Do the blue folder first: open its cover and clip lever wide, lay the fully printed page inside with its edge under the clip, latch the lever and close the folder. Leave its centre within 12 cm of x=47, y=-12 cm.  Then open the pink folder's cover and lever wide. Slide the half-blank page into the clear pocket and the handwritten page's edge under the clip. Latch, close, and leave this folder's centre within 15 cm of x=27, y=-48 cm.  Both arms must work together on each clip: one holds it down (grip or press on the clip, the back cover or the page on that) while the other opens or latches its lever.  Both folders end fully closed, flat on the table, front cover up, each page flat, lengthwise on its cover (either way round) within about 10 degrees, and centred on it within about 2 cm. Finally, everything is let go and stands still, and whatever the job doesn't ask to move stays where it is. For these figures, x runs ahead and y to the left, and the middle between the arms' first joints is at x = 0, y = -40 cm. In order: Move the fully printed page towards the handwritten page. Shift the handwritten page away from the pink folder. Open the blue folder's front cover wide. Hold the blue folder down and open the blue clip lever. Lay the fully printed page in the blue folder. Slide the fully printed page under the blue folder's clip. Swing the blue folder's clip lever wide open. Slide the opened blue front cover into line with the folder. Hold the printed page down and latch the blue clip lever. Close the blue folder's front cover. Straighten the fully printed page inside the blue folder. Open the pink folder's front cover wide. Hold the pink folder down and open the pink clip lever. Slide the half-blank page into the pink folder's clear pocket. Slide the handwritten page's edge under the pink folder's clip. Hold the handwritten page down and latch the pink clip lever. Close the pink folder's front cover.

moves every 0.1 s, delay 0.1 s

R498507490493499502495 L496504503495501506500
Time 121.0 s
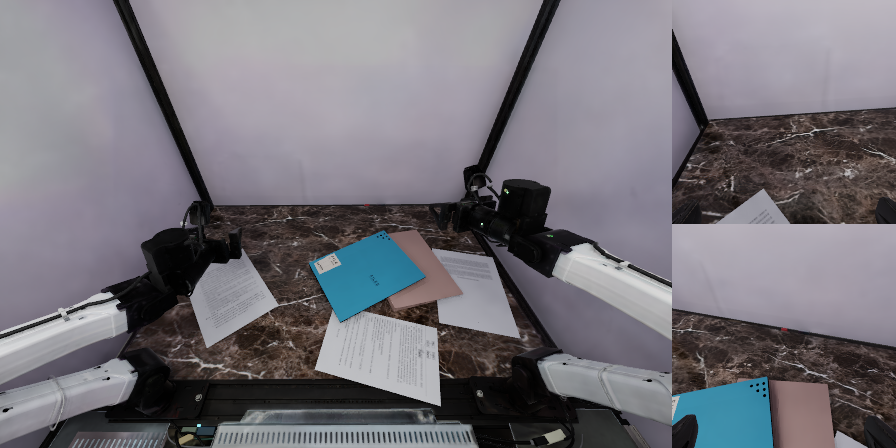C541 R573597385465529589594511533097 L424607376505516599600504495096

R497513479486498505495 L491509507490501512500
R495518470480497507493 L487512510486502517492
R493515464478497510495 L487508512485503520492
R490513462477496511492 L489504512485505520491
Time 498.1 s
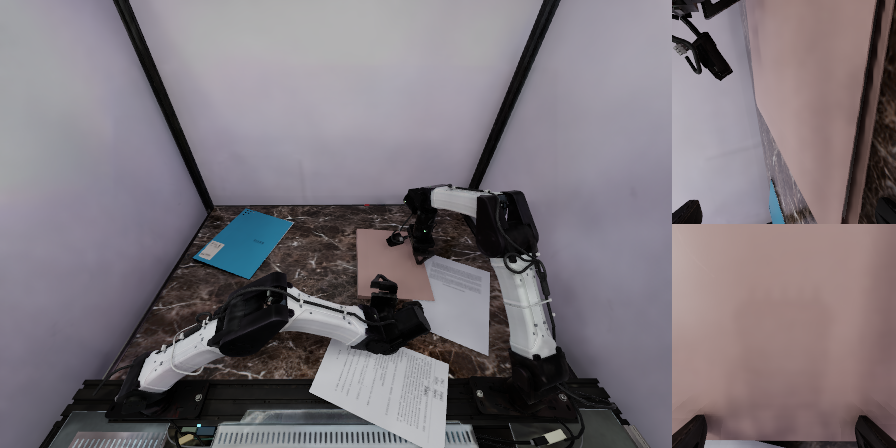C541 R572666405504600497508503600086 L532657363506535594491594466096

R506538475486498500500 L499500501
R507538475486498500500 L498500503
R507538475486498500500 L498500505
R507539475486498500500 L498500505
R506539475486498500500 L498500506
R506538475486498500500 L498500507
R506538474486498500500 L498500509
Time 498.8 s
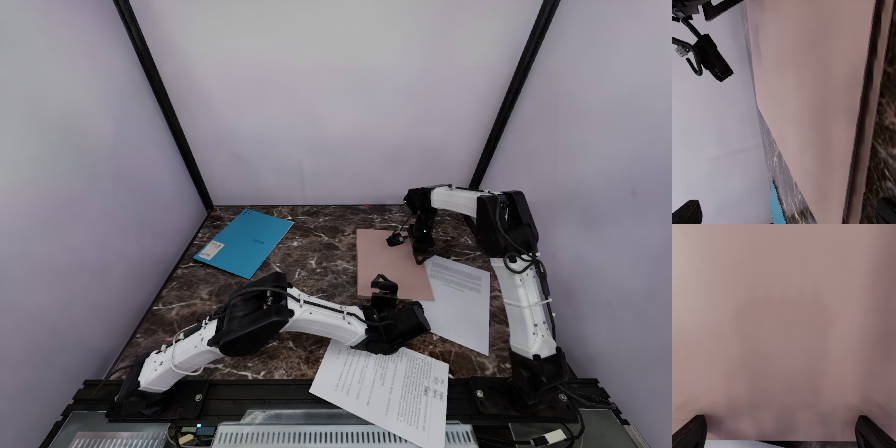C541 R572666405504600497508503600086 L532657363507534594490594466096

R507538475486498500500 L497500511
R507539475486498500500 L497500511
R507538475486498500500 L497500511
R506538475486498500500 L498500510
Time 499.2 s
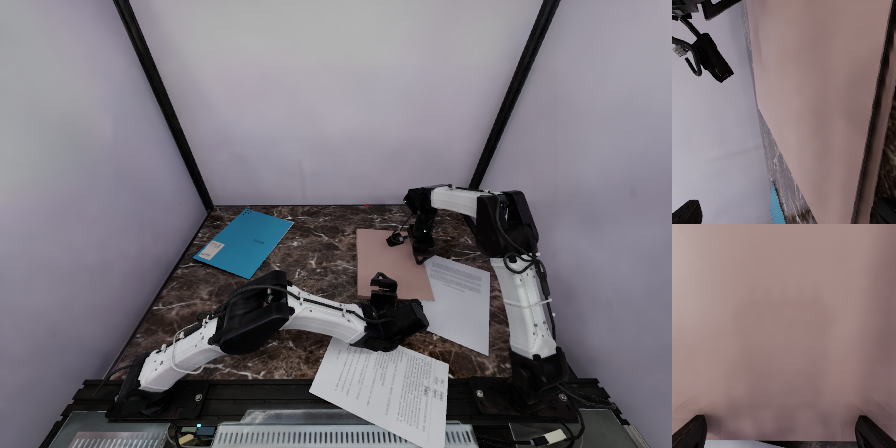C541 R572666405504600497508503600086 L532657365507535594490594466096

R507538475486498500500 L498500510
R506539475486498500500 L498500510
R506538475486498500500 L498500512
R506538474486498500500 L498500511
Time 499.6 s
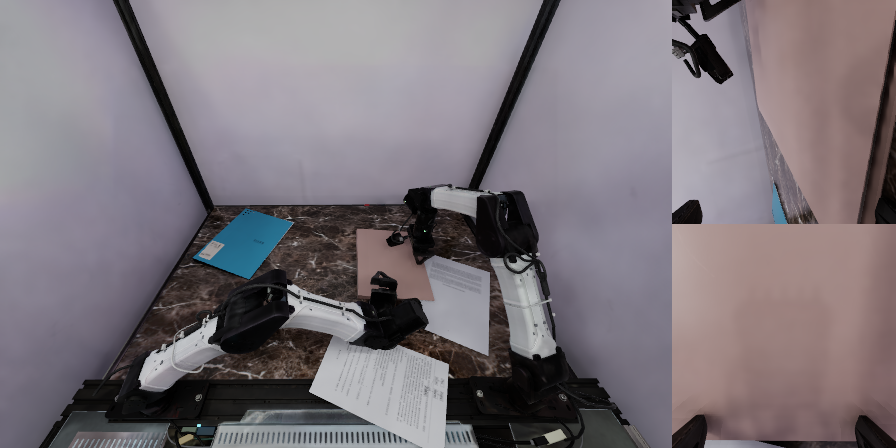C541 R572666405504600497508503600086 L532657365507535594489593466096

R507538475486498500500 L497500511
R507539475486498500500 L500500500500500500500
R507538475486498500500
R506538475486498500500
R506538475486498500500
R506539474486498500500 L499499498
R507538475486498500500 L498498496
R507539475486498500500 L497498494
R507538475486498500500 L495496495
R506538475486498500500 L493494496
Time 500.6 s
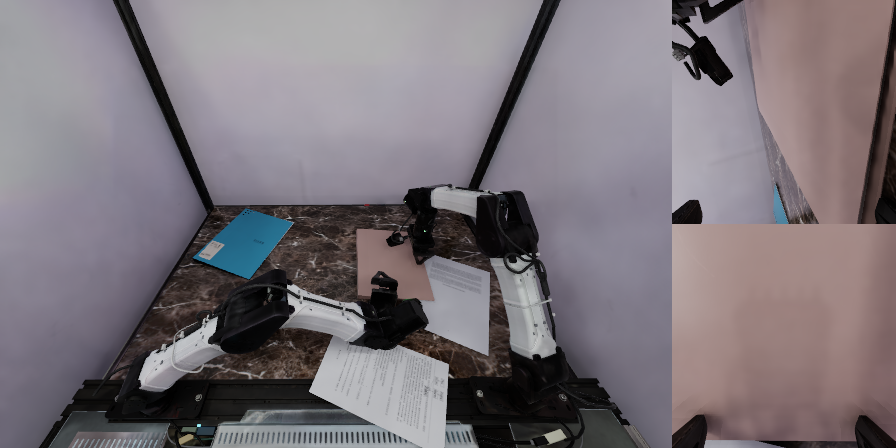C541 R572666405504600497508503600086 L532657365507535593488593466096

R506539475486498500500 L493494496
R506538475486498500500 L494494496
R507538475486498500500 L495494496
R507539475486498500500 L495494496
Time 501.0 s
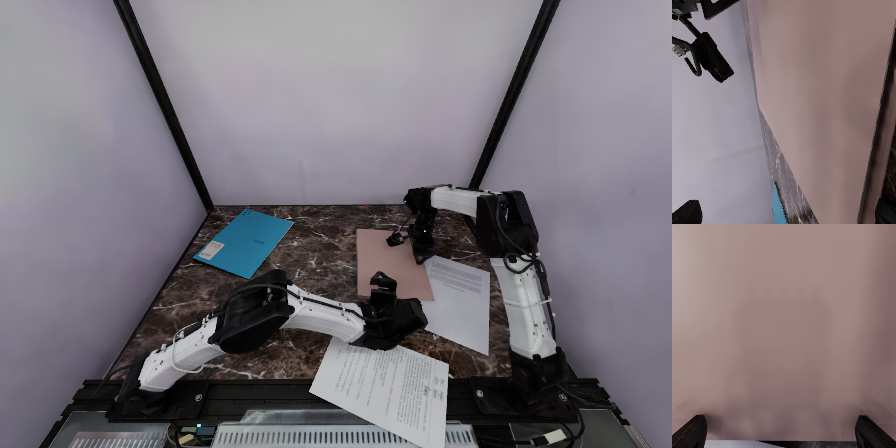C541 R572666405504600497508503600086 L532657365507534594490594467096

R507539475486498500500 L495494496
R506538475486498500500 L495494496
R506538475486498500500 L496494496
R506539474486498500500 L498494497
R507538475486498500500 L501494497
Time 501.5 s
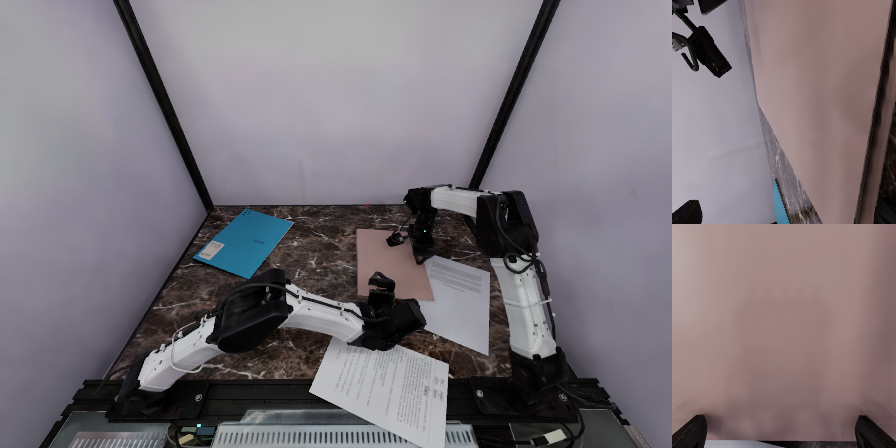C541 R572666405504600497508503600086 L530657365506534594488593466096

R507538475486498500500 L503494498
R507538475486498500500 L504494498
R506538475486498500500 L504494499
R506538474486498500500 L504495499
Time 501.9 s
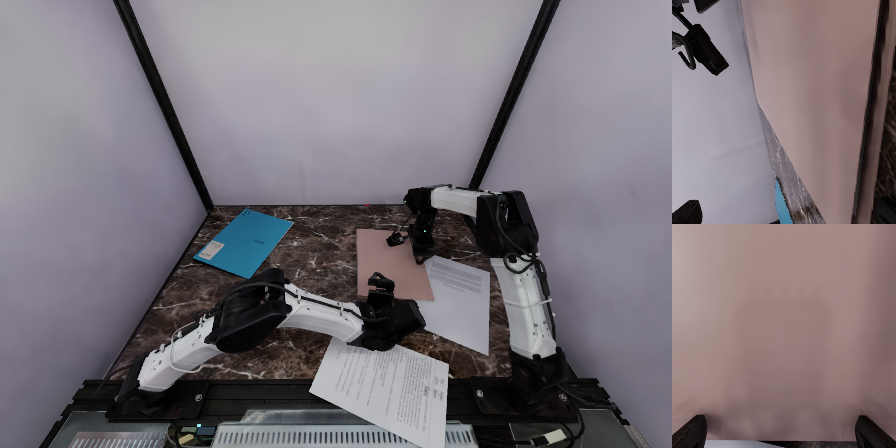C541 R572666405504600497508503600086 L529657365505535594486593466096

R506539474486498500500 L504495500
R507539475486498500500 L503495501
R507538475486498500500 L503495501
R507538476486498500500 L502495501
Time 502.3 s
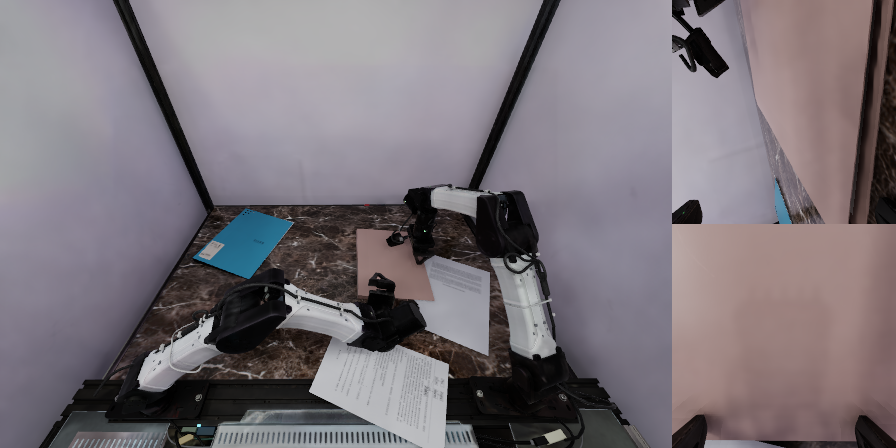C541 R572666405504600497508503600086 L530657364506536593486593466096

R506538475486498500500 L502496501
R506538475486498500500 L502497501
R506538475486498500500 L502497501
R507538475486498500500 L501499501
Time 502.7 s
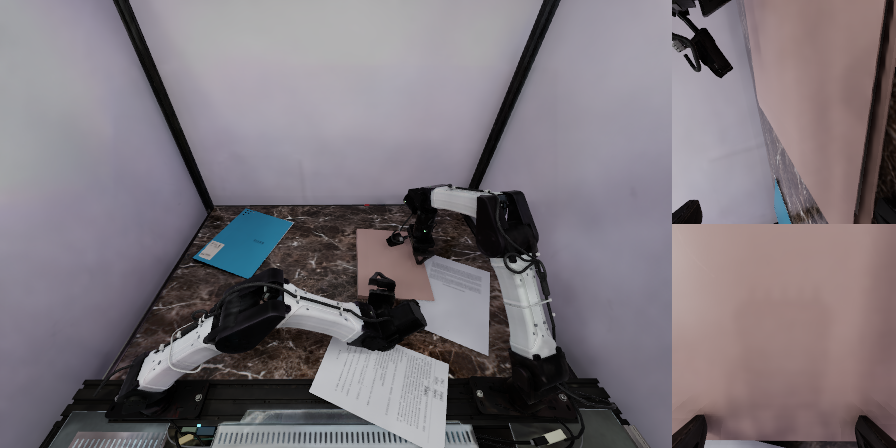C541 R572666405504600497508503600086 L530656364506535593487593466096

R507538475486498500500
R507538475486498500500
R506538475486498500500
R506538475486498500500
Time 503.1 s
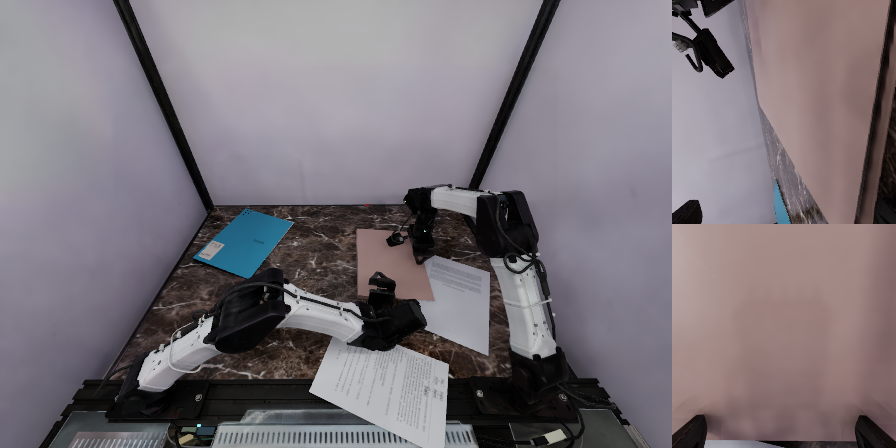C541 R572666405504600497508503600086 L530656364507535593488593466096

R506539474486498500500 L500499503
R507538475486498500500 L500499504
R507538475486498500500 L500499506
R507538475486498500500 L500499508
R506538475486498500500 L500500509
R506538474486498500500 L500500510
R506538475486498500500 L500501510
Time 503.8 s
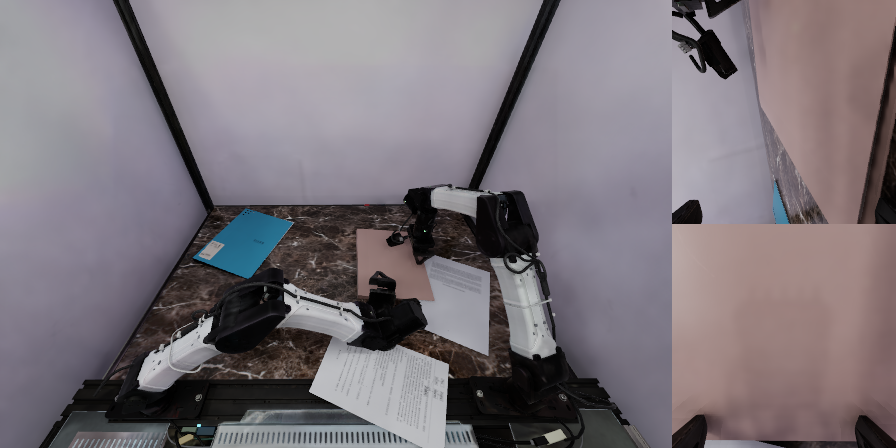C541 R572666405504600497508503600086 L531656364507535594490594466096

R507538475486498500500 L499501512
R507538475486498500500 L499501513
R507538475486498500500 L498501514
R506538475486498500500 L498502514
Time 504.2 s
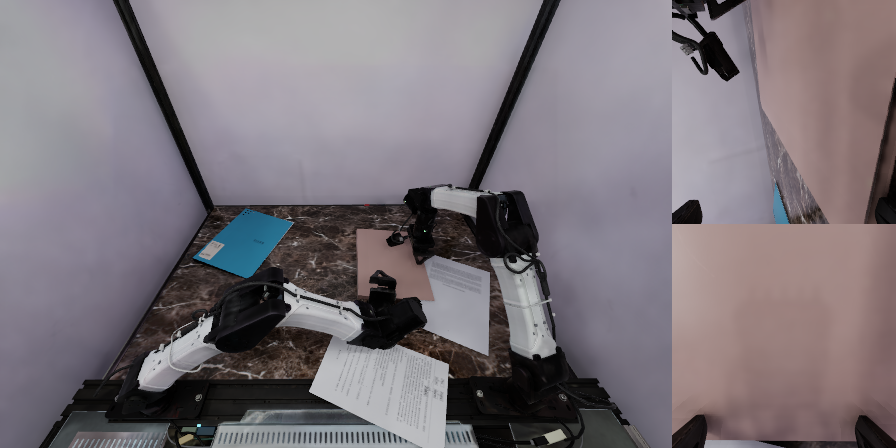C541 R572666405504600497508503600086 L531655365508534594490594466096

R506538474486498500500 L498502515
R506538474486498500500 L498501515
R507538475486498500500 L498501515
R507538475486498500500 L498501515
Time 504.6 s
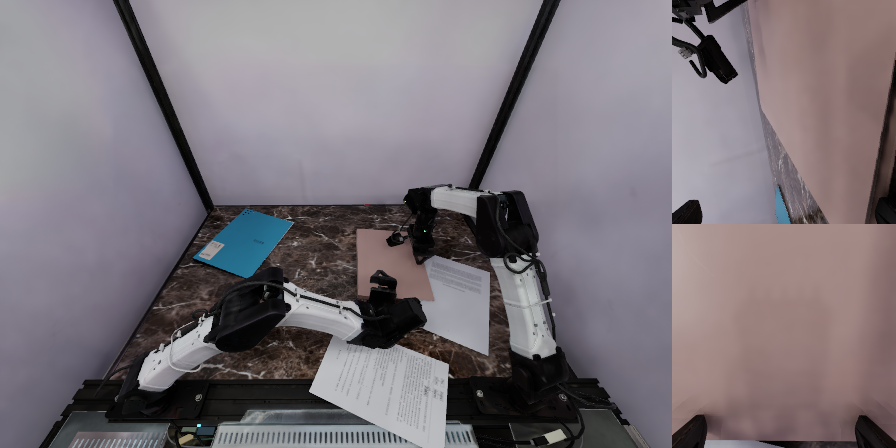C541 R572666405504600497508503600086 L531656365508535593488593466096

R507538475486498500500 L498501515
R506538475486498500500 L497501515
R506539475486498500500 L500500500500500500500
R506539474486498500500 L500500500
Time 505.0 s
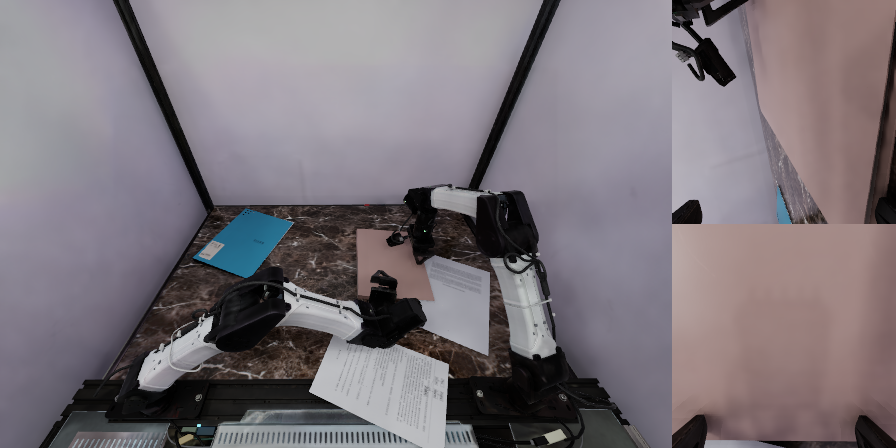C541 R572666405504600497508503600086 L532656365509536593486593466096

R507538475486498500500
R507538475486498500500
R507538475486498500500 L498500498500499500500
R506539474486498500500 L496500495499498499500
R506538474486498500500 L496501495
R506538475486498500500 L494502493499497500500
R507538476486498500500 L494502490499497501500
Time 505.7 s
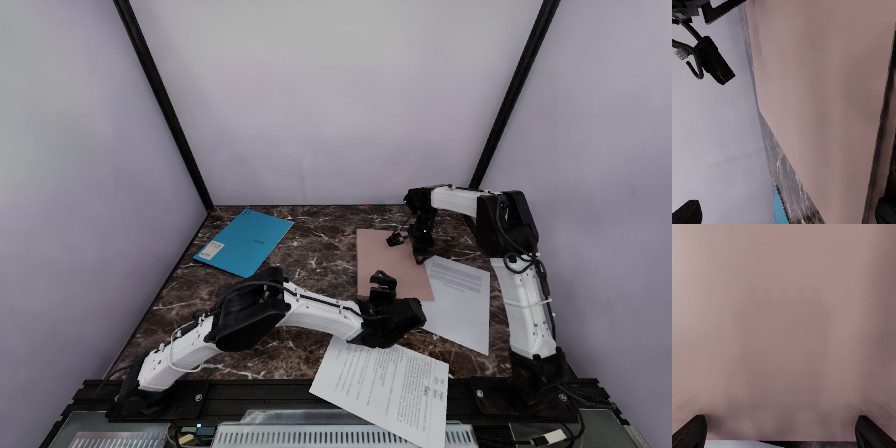C541 R572666405504600497508503600086 L531656365509536593488593465096

R507538475486498500500 L494503491499497502500
R507538475486498500500 L495505493499498503500
R506538474486498500500 L495506494500499504500
R506538474486498500500 L495506494500499504500
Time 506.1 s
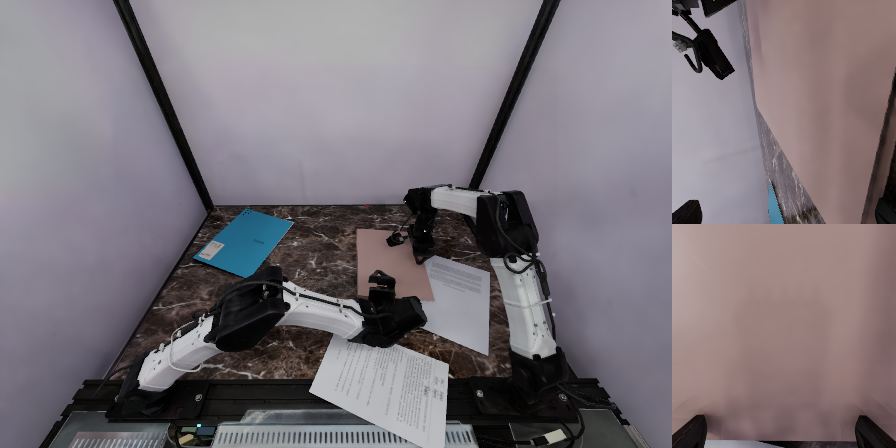C541 R572666405504600497508503600086 L531656365507537593491593464096

R506538475486498500500 L496506493500500504500
R507538475486498500500 L496506493500500504500
R507538475486498500500 L496506493500500505500
R507538475486498500500 L496506493500500505500
R506538474486498500500 L496506494500499504500
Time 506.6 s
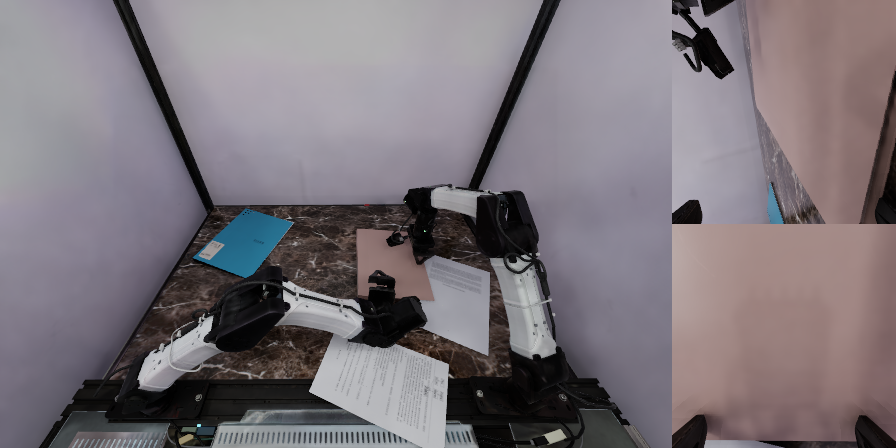C541 R572666405504600497508503600086 L530656365507537593491593463096

R506539474486498500500 L497505495501499503500
R506538475486498500500 L498504496
R507538475486498500500 L500503496
R507538475486498500500 L501503497
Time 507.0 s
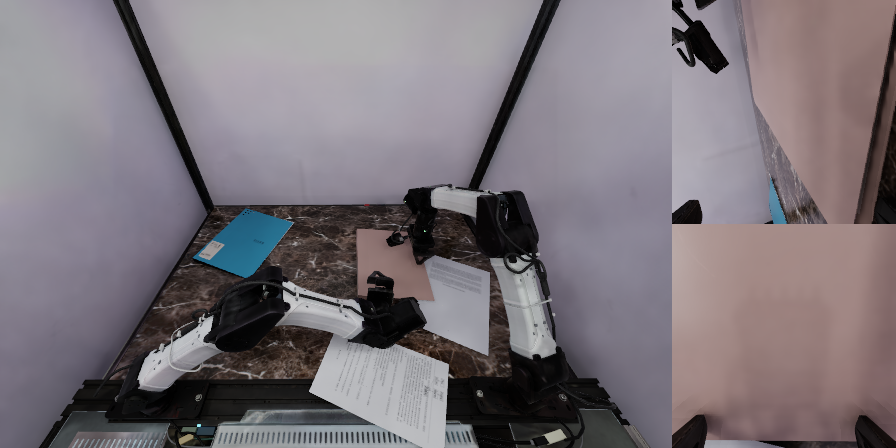C541 R572666405504600497508503600086 L529657365505537593489592463096

R507538475486498500500 L501504498
R506539475486498500500 L501504499
R506538475486498500500 L500504500
R506538474486498500500 L500504500
